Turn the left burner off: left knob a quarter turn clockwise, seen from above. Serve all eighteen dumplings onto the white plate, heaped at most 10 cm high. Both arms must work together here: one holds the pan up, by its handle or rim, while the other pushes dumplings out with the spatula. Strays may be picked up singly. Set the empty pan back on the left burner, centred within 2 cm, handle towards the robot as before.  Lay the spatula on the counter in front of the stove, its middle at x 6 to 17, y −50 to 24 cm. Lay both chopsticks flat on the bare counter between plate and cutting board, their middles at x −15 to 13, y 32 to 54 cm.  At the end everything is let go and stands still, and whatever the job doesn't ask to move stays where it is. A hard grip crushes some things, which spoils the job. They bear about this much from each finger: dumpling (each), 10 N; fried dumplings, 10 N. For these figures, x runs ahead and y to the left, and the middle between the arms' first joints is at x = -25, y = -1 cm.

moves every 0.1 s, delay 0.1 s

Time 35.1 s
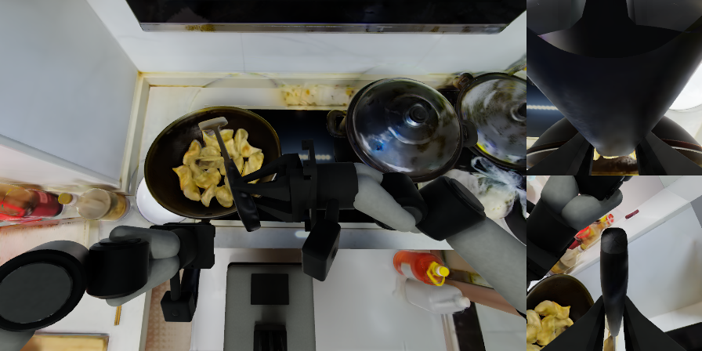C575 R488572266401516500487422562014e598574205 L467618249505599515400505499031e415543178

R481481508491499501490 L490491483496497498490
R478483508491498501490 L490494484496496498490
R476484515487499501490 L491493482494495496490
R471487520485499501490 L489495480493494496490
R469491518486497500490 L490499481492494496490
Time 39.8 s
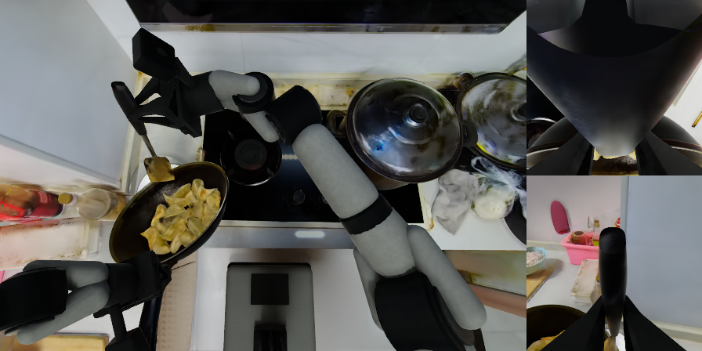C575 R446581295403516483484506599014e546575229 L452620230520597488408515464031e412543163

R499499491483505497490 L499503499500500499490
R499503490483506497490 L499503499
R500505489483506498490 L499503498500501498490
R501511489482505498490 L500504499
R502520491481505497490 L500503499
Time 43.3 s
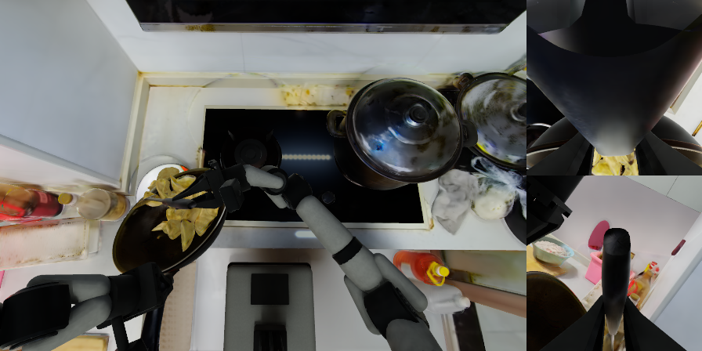C575 R456608267409487459470452582014e558613218 L453622225521597488408516463031e412543160

R495464508498503495490 L504499499
R498472504499502497490 L502499499
R494479510497504493490
R489482519493507488490
R492483515496505491490
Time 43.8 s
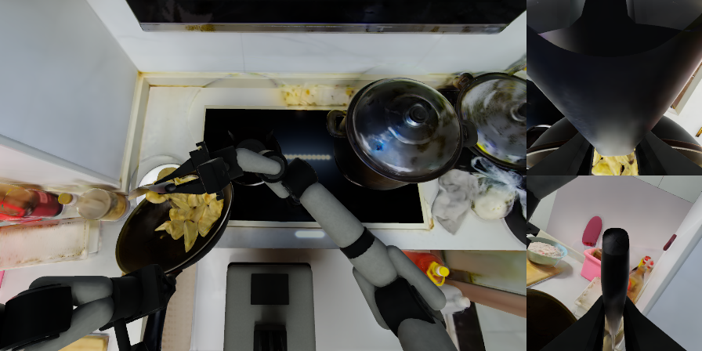C575 R453597273406498466469462587014e559604222 L453622225522597488408516464031e412543159

R489477513497504492490
R484479520493506489490
R488482516496505492490
R487479515497505493490
R486486517495505491490
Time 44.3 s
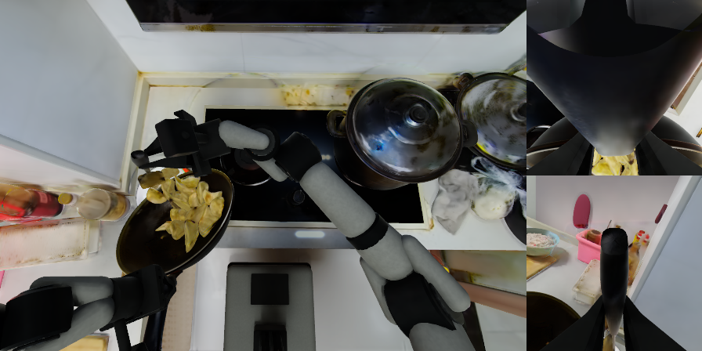C575 R448589280405512473471473592014e556592226 L454622225522597488408516464031e412543159

R487486519496505491490
R491487509499502496490
R492493506498502496490
R493497509497503495490
R495496512498503495490
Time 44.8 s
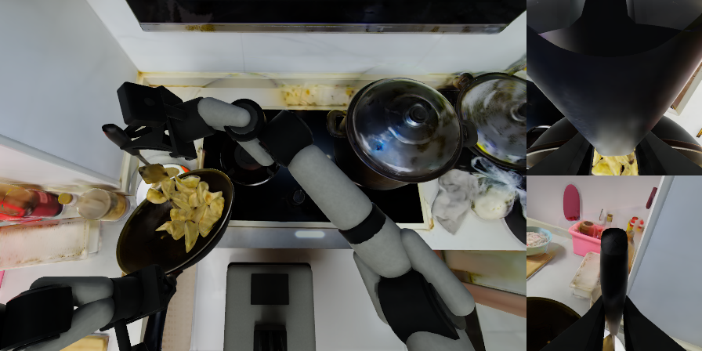C575 R443585287405521479475483595014e550584228 L454622225522597488408516464031e412543159

R494493508499501497490
R494495504499501497490
R495498504
R497498505499501498490
R497498505
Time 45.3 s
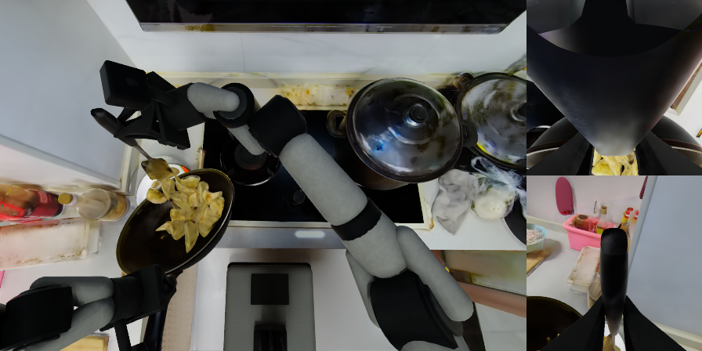C575 R441584290405525480476486596014e545579229 L454622225522597488408516464031e412543159

R497497504499501498490
R496497503
R498498502
hold
hold
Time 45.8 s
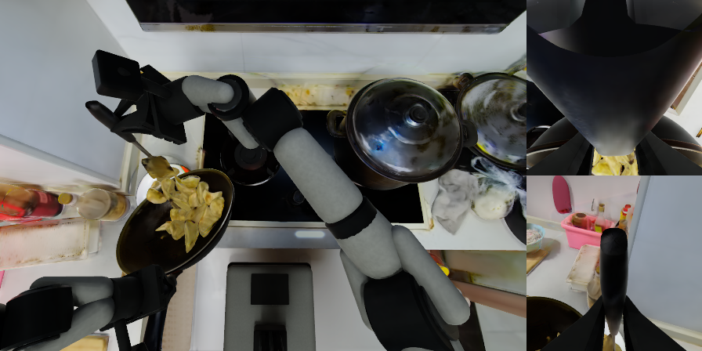C575 R440583292406527480476488596014e543577229 L454622225522597488408516464031e412543159

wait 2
R498500494498501499490 L498500500
R496500488497501500490 L496500499
R493502476494502501490 L492500498
R494509472491503501490 L489500498
R496513470490503501490 L486500498500499499490
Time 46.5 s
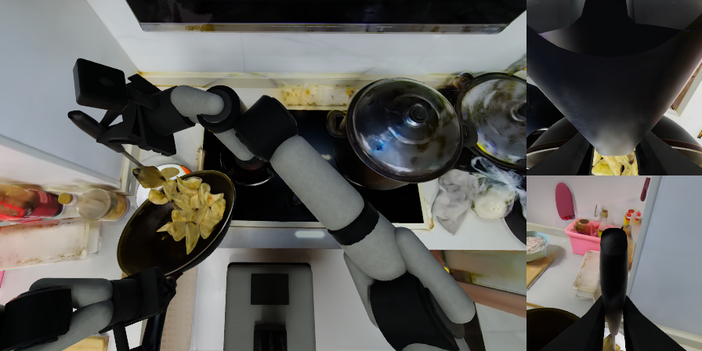C575 R437581283405525480478494597014e546580228 L453621223522597487407517466031e412543159

R496512471490504501490 L485501499
R495513470490503501490 L486501500
R495514470490502501490 L488500500
R497524479490503500490 L492499500
R498531487490503500490 L495500501
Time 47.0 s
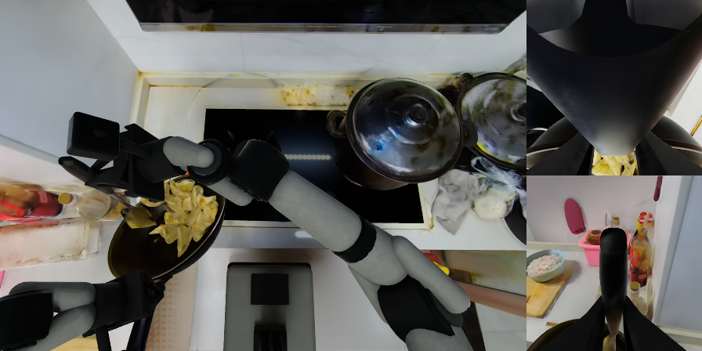C575 R433586269404519481482508598014e552589227 L447621222522597487408517466031e412543157

R499534493491503500490 L496500501
R500532495493502500490 L498500501
R499523494499500501490 L498500502
R498515492505499501490 L498500502
R502512492509499502490 L498500502
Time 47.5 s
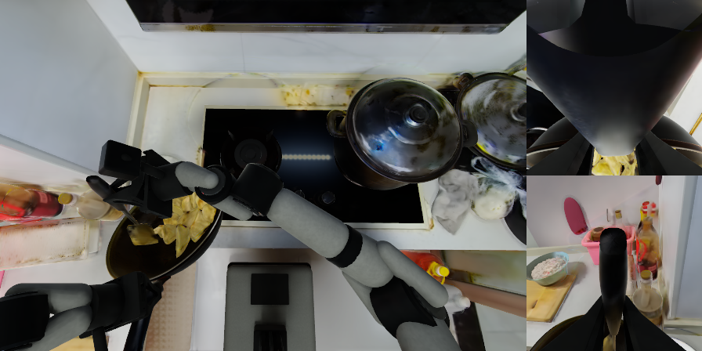C575 R433599266403518482484513598014e554598225 L447622222523597487408517466031e412543157

R506512492511499504490 L498500501
R515517495511499507490
R521522497510500508490
R526524497511500509490
R527525493512499509490 L500500499
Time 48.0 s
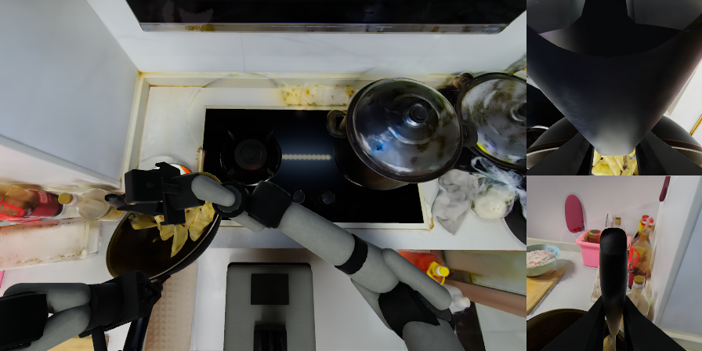C575 R439602263402507483482489598014e561605221 L447622223523596487408518465031e412543157

R525525491513498508490 L501500498
R522525490514498508490 L502500497
R516522491514498506490 L502500496
R511520493513498504490 L503500494
R500507497510497502490 L504499495
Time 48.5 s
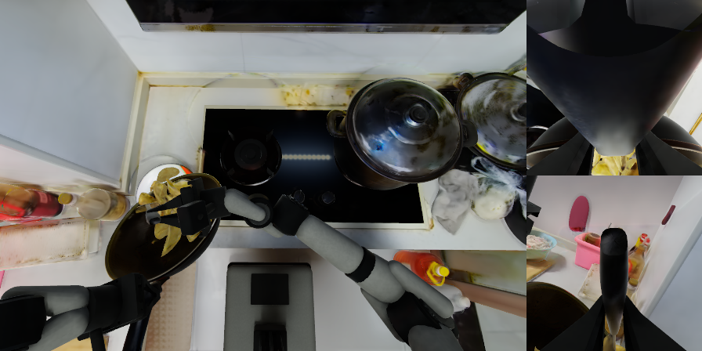C575 R448610259402499480482462591014e566612216 L447622221523596488408518465031e412543156

R492498501509498500490 L504500496
R489488507506498500490 L503500497
R491482513504499500490 L503499498
R496472510501500500490 L502500499
R498464504499500499490 L502500499
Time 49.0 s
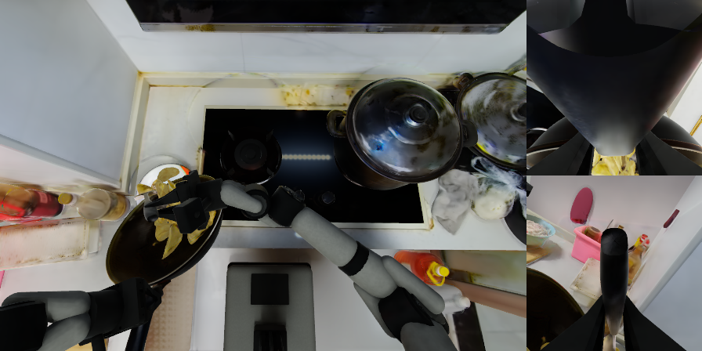C575 R445606263403503478479455587014e563610218 L447621220523596488408518465031e412543154

R499470500 L502500499
R498477511497501496490 L502500499
R495482521492502491490
R494477522492502492490
R491473522493501493490
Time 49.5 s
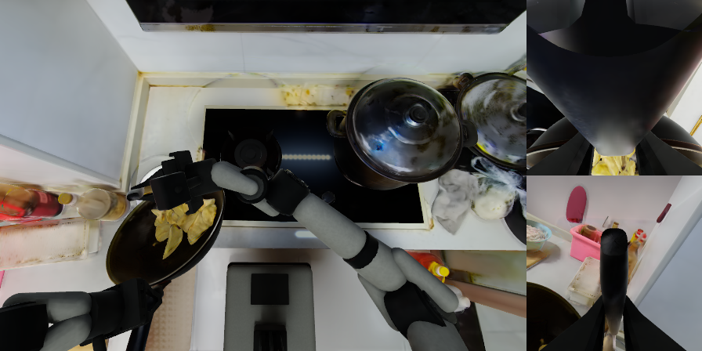C575 R444594271403510480478464591014e560602223 L448621220523597488408517465031e412543154

R489480522492501492490
R491483523492502492490
R493487512496500496490
R493490508497499496490
R494493511496500496490
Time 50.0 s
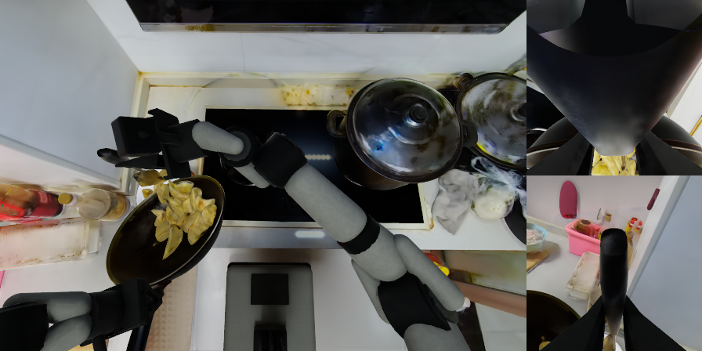C575 R440587280404519480475476594014e553591227 L448621220523597488408517465031e412543154

R496492513496501496490
R495493508497501497490
R495495505497500497490
R497496505498500498490
R498496505499500498490
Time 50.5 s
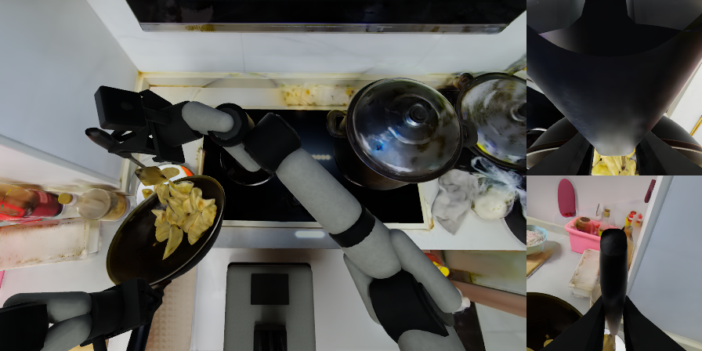C575 R439585285405523480476483596014e548585228 L448621220523597488408517465031e412543154

R497497504499500498490
R497498504498500498490
R497497504
R498498504499501499490
R499499501
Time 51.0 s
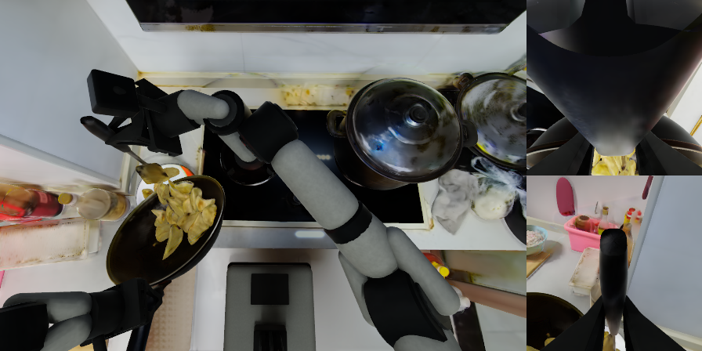C575 R438584287405525480476486596014e545582229 L448621220523597488408517465031e412543154

hold
hold
hold
R498500494498501500490 L499500500
R496501489496502500490 L498500500
R493501478493503501490 L496499501
